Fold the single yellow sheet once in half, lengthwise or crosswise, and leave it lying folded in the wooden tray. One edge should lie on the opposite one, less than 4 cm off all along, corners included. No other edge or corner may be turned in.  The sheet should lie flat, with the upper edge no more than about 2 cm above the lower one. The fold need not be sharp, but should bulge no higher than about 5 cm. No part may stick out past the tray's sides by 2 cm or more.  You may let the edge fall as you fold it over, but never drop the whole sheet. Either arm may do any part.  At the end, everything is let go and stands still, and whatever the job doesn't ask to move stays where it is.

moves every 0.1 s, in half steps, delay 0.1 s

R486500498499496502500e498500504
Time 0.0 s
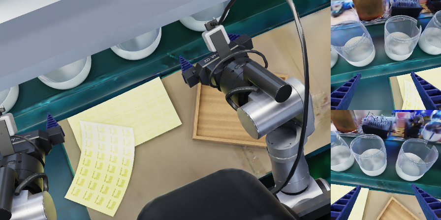C576 R521721346455556569583499555103e574718254 L423725301478559578596500527103e456719199

R445502490497486503500e492498516
R394502477496472505500e486494535
R348504456493460506500e479490550
R323510434489452504500e472484562
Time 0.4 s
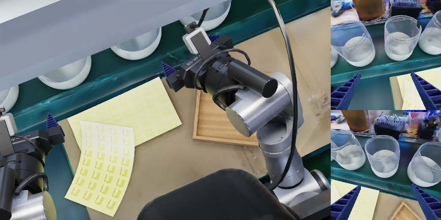C576 R505721342444557560574503567103e572717259 L423725301478559578596500527103e456719199

R314518407487444499500e465476572
R325532387486442491500e460470576
R351550374485442484500e460460578
R387570373488446474500e458452577
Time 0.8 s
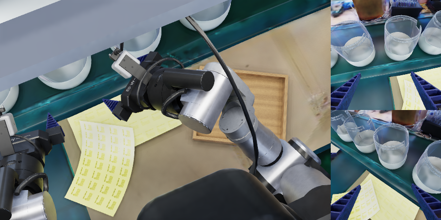C576 R468727321427563527542510590103e565712274 L423725301478559578596500527103e456719199

R429586390492454465500e457446575
R469596415494462460500e457440568
R505600452498474457500e461438561
R531594490502484457500e466436555
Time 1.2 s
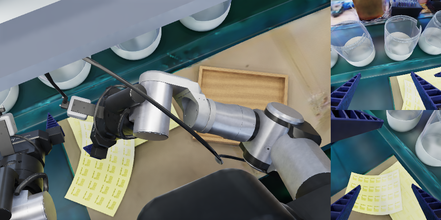C576 R456745299441581500514511598103e556701288 L423725301478559578596500527103e456719199

R546582519506492459500e470438546
R553564542510500465500e474444537
R550544549509504471500e480454528
R540528547507504479500e485464519
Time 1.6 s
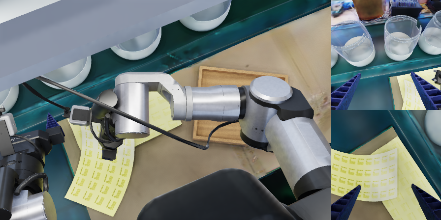C576 R464759301463593499512505599103e551690297 L423725301478559578596500527103e456719199

R523514532505504489500e491478511
R509506515503502495500e496490505
hold
hold
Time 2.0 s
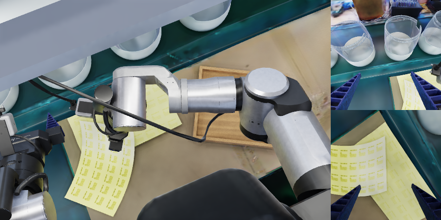C576 R469764307473596504514500599103e549685300 L423725301478559578596500527103e456719199

hold
hold
R496510498502500501460
R492522498500500500460
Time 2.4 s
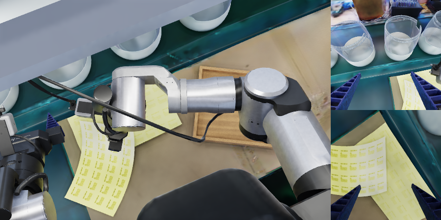C576 R469764307473596504514500599096e548685299 L423725301478559578596500527103e456719199

R490534498498500499460
R489536499500500500466
R492534498500500500479
R496524500500500500492
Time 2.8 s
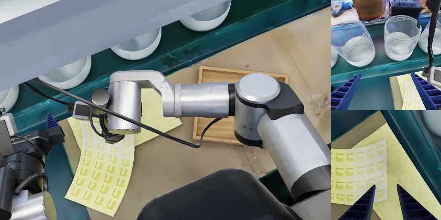C576 R466770307472596504513500599041e545687297 L423725301478559578596500527103e456719199

R500520500
R500520500
R501518498
R502514501
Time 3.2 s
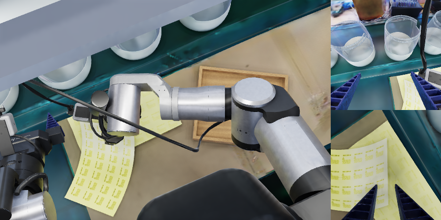C576 R466773307472596504513500599037e544688296 L423725301478559578596500527103e456719199

R501512498e495492502
R501512498e494492504
R502510505
R503510503
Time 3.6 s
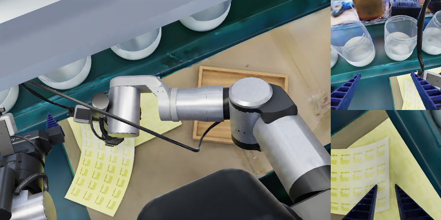C576 R466776307472596504513500599037e543688296 L423725301478559578596500527103e456719199

R502506501500500500462
R502506501500500500462
R504506502499502497478
R504506495499500497492
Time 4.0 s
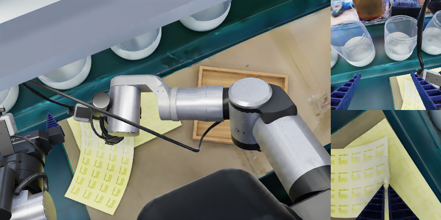C576 R465776308472596504514499599008e543688296 L423725301478559578596500527103e456719199

R504504495498500499492
R504504495498500499492
R504504495
R504504495
R503504497
R503504497
R503504497
R503504497
R503504497
R503504497
R503504497
R503488497
R503474497
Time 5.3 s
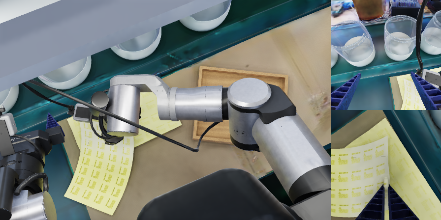C576 R465776308472596504514500599008e543687295 L423725301478559578596500527103e456719199

R513444506502512501492
R522422515502522501492
R531414519503528503492
R536412517503534503492
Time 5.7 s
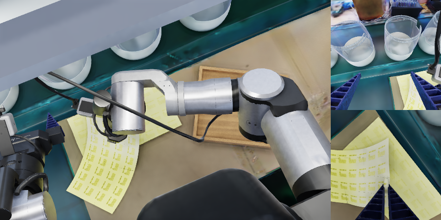C576 R471766308475597506526500597008e548684300 L423725301478559578596500527103e456719199

R535422516501530503492
R526430514501526503492
R513458510503514503492
R497482505
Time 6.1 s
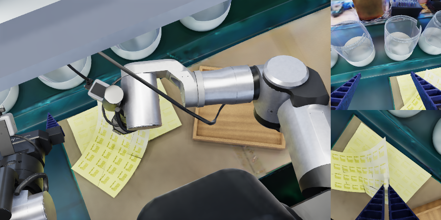C576 R478753310477597511546500589008e555680304 L423725301478559578596500527103e456719199

R497494503
R497496505
R497496505
R497496505
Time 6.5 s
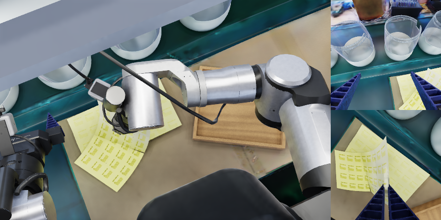C576 R479751310476596512546500589008e556680305 L423725301478559578596500527103e456719199

R497496503
R497498503
R497498501
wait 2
R507496503500504500492
R517496506500510500492
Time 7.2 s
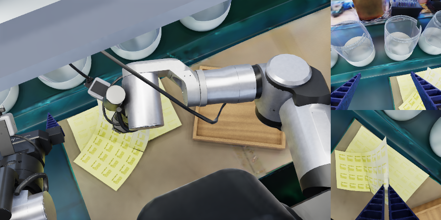C576 R478751311475596513547500588008e557680305 L423725301478559578596500527103e456719199

R539492511501520498492
R556490513499528497492
R565488517498532499492
R567488518500534500492
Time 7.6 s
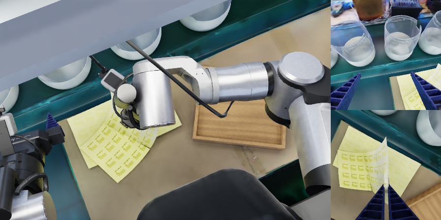C576 R487748314478596517561500579008e563679306 L423725301478559578596500527103e456719199

R544492509500520500492
R542492509500520500492
R560488514500532500492
R543492511498520499492
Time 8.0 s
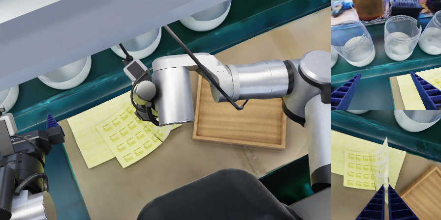C576 R498746317482596521576500565008e571678306 L423725301478559578596500527103e456719199

R542492509498520499492e533480504
R560488514500532500492e547474504
R544490514503520499492
R542492509498520499492
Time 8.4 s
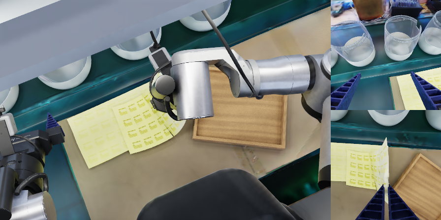C576 R508743320486596525587500550008e579675307 L423725301478559578596500527103e456719199

R560490512498532499492
R545492512500522500492
R543492507500520500492e533474500
R560488514500530500492e543466498
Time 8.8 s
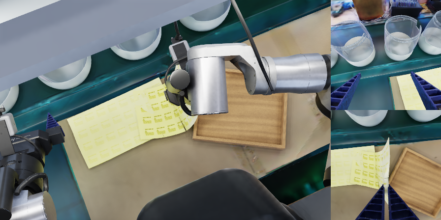C576 R517741322491596526594500533008e586673306 L423725301478559578596500527103e456719199

R544492514501520498492
R541494506498518499492
R561492506498524499492
R551494508500518500492
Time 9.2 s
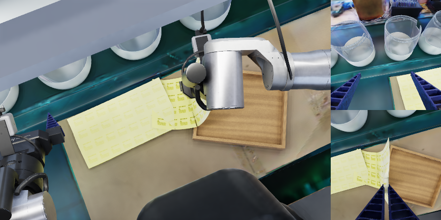C576 R526739325495596527598500519008e592668305 L423725301478559578596500527103e456719199

R549500498500510500492e543472487
R562500495498508499492e556464479
R568502496498508499492
R563504492
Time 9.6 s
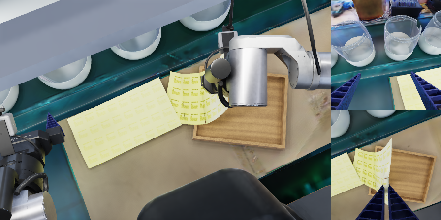C576 R540738326498596528600500508008e604662301 L423725301478559578596500527103e456719199

R569506490
R574506488
R544504491
R544508491
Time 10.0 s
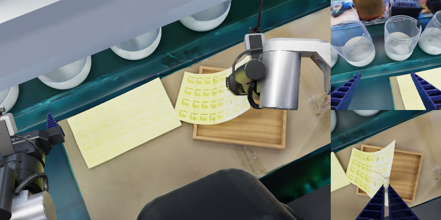C576 R553738325498596528600500506008e615654294 L423725301478559578596500527103e456719199

R560512490
R571512489
R566520486
R563526487
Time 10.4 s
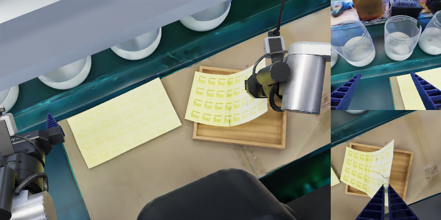C576 R564740324497596528600501507008e621646288 L423725301478559578596500527103e456719199

R559526487
R546520490
R541518492
R534516494
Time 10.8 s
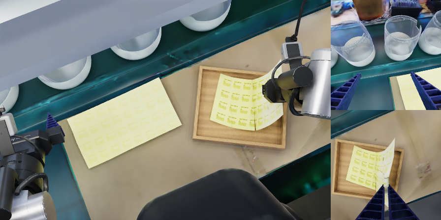C576 R573744322497596528600501507008e624639283 L423725301478559578596500527103e456719199

R528514493
R522510495
R520508496
R517508497
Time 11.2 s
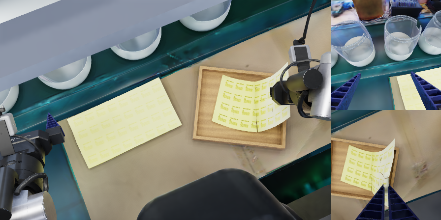C576 R578747322497596528600501507008e625636281 L423725301478559578596500527103e456719199

R515508496
R515508496
R515506496
R512506497
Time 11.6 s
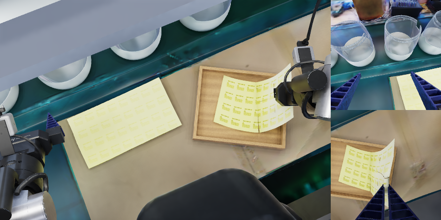C576 R581748321497596528600501507008e625635280 L423725301478559578596500527103e456719199

R510504498
R505504498
R505502498
R503502497
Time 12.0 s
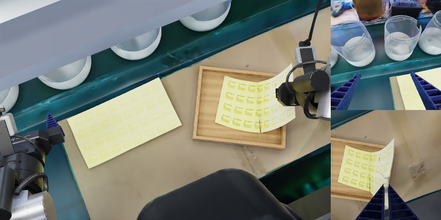C576 R582748322498596528600501507008e625635280 L423725301478559578596500527103e456719199

R503502497
R503502497
R503502497
hold
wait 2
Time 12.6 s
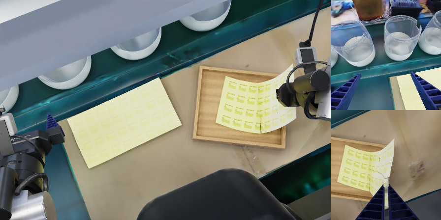C576 R582748321498596528600500506008e625635280 L423725301478559578596500527103e456719199

hold
R483498499500500496492
R468498498501500494492
R436494499503498495492
R428492498502498492492
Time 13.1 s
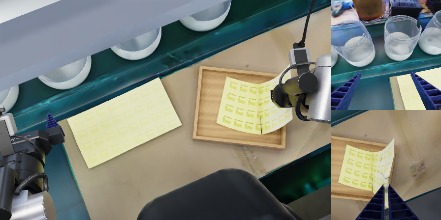C576 R579748320502596527600496506008e624641283 L423725301478559578596500527103e456719199

R430490499501498494492
R434498500502498490492
R428506500503498488492
R435508497501498489492
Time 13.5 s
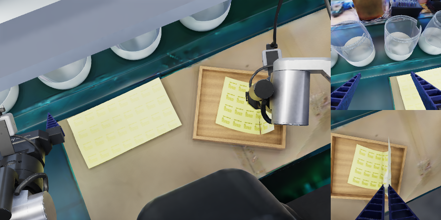C576 R568748320509596528599489506008e619655290 L423725301478559578596500527103e456719199

R441514499502500486492
R438524500503500484492
R442524497501498487492
R452532500502500486492e415526531
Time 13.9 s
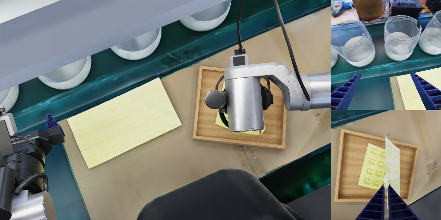C576 R553752319520594529597477507008e600672300 L423725301478559578596500527103e456719199

R450542499500500485492e407520530
R462534502501500489492
R472534503502500492492
R475538502503500493492
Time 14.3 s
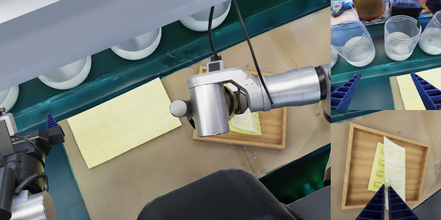C576 R545760318528591529595469507008e585677304 L423725301478559578596500527103e456719199

R474536499e451500510
R487518500e467482514
R492514507
R490520502
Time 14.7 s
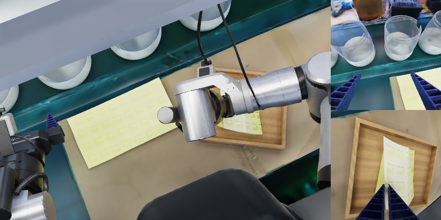C576 R541766318530590530594466506008e578678306 L423725301478559578596500527103e456719199

R489520499
R494518499e480496504
R494514499e481490507
R494506504
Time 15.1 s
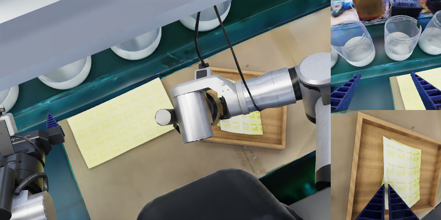C576 R540770318530591530594466506008e575679306 L423725301478559578596500527103e456719199

R496506500
R496508500
R494510499
R496512498
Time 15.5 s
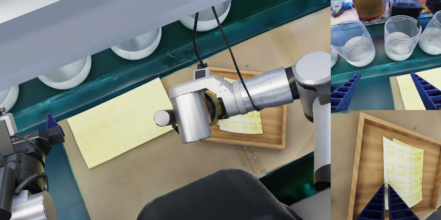C576 R539772318530590530594466506008e574679306 L423725301478559578596500527103e456719199

R496506498e488494503
Re489492504
R496498505
hold
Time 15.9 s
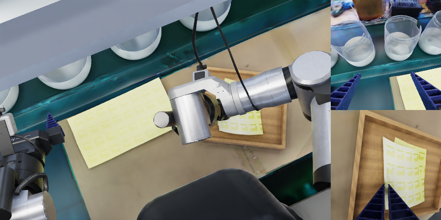C576 R539773318531590530594466506008e573678306 L423725301478559578596500527103e456719199

hold
hold
hold
hold
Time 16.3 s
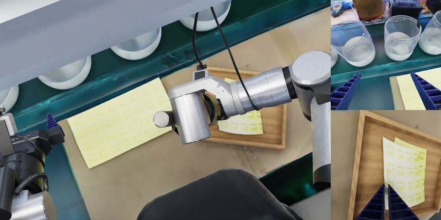C576 R539773318531590530594466506008e573678306 L423725301478559578596500527103e456719199

R498500499498500499518
R500500500498500499518
R500498500500500500513
hold
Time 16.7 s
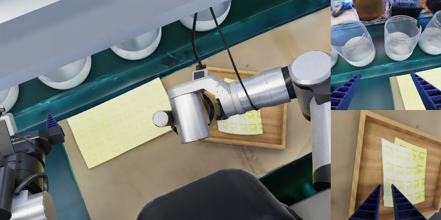C576 R539773318531590530594466507023e572678306 L423725301478559578596500527103e456719199

hold
hold
hold
R502486501
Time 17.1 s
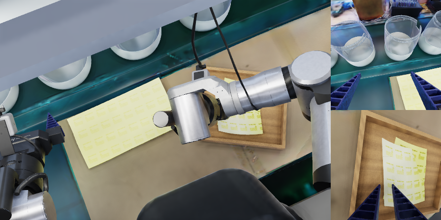C576 R539773318530591530594466507025e573678306 L423725301478559578596500527103e456719199

R500472500
R497444501500500504513
R498424499501500507513
R495408502500500513523
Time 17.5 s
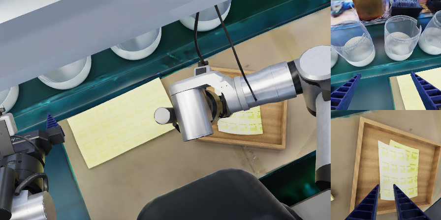C576 R539765318530591529594467506033e576673308 L423725301478559578596500527103e456719199

R492400498498498519517e549420514
R495418502500498515516e540426509
R496440500501498512509
R497470497499500506505
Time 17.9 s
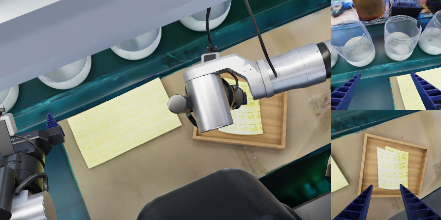C576 R539747318520594529597477506058e583661310 L423725301478559578596500527103e456719199

R497492501
hold
hold
hold
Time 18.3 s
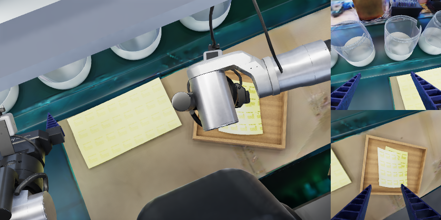C576 R538744318518594529598479506061e585658310 L423725301478559578596500527103e456719199

hold
hold
hold
hold
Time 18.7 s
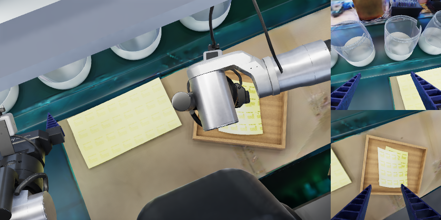C576 R538744318518594529598479506061e585658310 L423725301478559578596500527103e456719199

hold
hold
hold
hold
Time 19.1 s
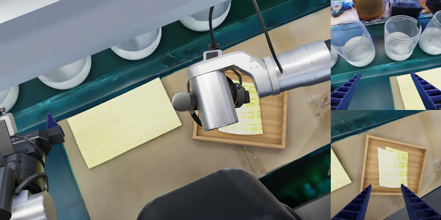C576 R538744318518594529598479506061e585658310 L423725301478559578596500527103e456719199

hold
hold
